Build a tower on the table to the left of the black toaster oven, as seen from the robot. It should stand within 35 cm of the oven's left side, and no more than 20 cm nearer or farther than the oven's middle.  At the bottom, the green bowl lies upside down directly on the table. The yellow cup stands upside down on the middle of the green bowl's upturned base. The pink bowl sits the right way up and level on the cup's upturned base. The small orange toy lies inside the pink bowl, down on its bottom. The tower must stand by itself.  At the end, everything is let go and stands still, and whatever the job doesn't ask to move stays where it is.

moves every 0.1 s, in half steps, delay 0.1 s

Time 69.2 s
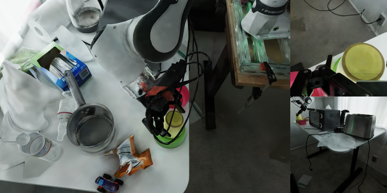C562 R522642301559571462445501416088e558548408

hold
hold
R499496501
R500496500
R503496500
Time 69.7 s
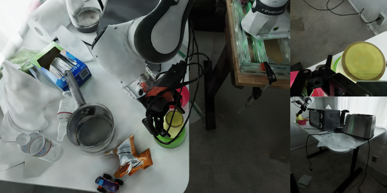C562 R522643301559571461445500417088e558548409

R492480506
R482468513
R471456520
R467448527
R466444528
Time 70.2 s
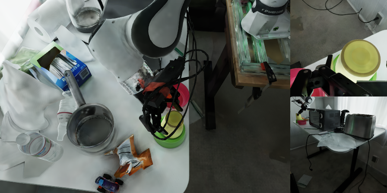C562 R519639303557572460444499417088e558546410

R463444526
R466444525514502499500
R470446527528508505500
R473458538540514510500
R475470553550516516500
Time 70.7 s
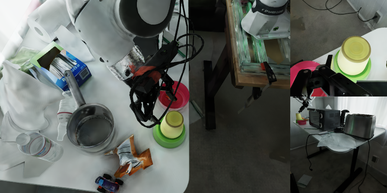C562 R513629307556574462441503419088e560542411

R477490566555518520500
R485504576556520522500
R491520581556522522460
R492530582555522523460
R490540575552524526460
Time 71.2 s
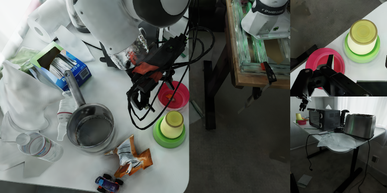C562 R511627317544588480431518430076e566533410

R491544568549524529460
R495534550536518523467
R497534538533516523475
R496534531531516523484
R493536529529516521493
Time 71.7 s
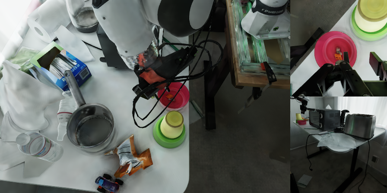C562 R510634326532595494421523443033e570528408

R494528521523512519500
R495524517520510516500
R492520514520508516500
R492520512519508518500
R492522509518508516500
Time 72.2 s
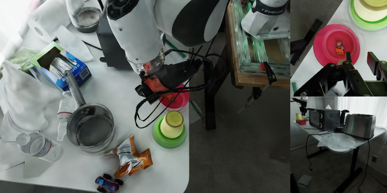C562 R510639328525597502416522451033e573527406

R493522507518508516500
R493520507516506515500
R492512506513504512500
R492506503510502509500
R490502505509500508500
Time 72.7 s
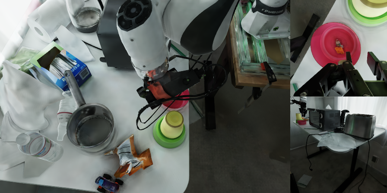C562 R511642329521598506413521456033e574527404

R489502503507500507500
R492502503507500507500
R494502500506500505500
R496500499
R497500497
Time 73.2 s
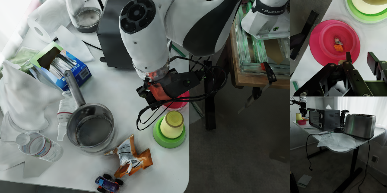C562 R510642329518598509412520456033e574527403

R496500499
R496500499
R496500499
R497500497
R497500497
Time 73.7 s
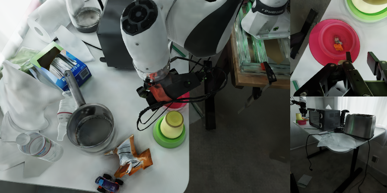C562 R509641329517598509412519457033e574527403

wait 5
R503524500
R506546500
R507570501
R507588501
R506588503
R506580503
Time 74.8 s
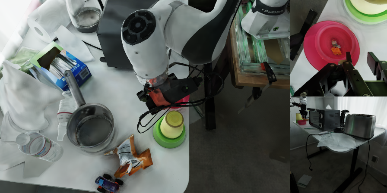C562 R510651329518598509412520456033e572530402

R507552501
R506528500
R506512500
R503504500
R501502501500500503466
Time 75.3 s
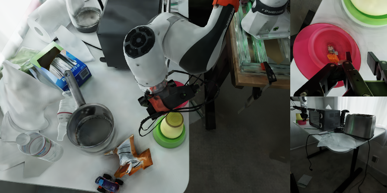C562 R511657329519598509413521456033e570533401

R503502503500500503466
R503504503501502501469
R504502504501502501478
R504502504501500501487
R503500503
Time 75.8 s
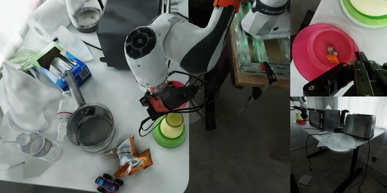C562 R510658329518598509412520456002e570533401

R504502504
R503502503
R503502503
R503502503
R503502503
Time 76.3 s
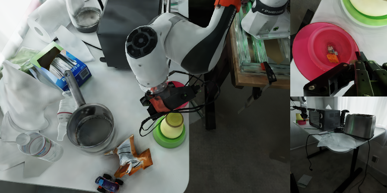C562 R510657329517598509412519456002e570533401

R503502503
R503502503
R501478501
R501452501
R501426501
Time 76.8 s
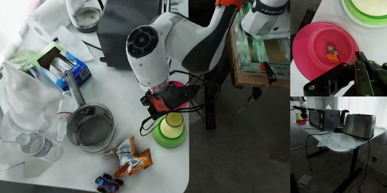C562 R511657329517598509412519456002e571532401

R501404501
R504416501
R508438500
R514462497500502494498
R515480495498502493498
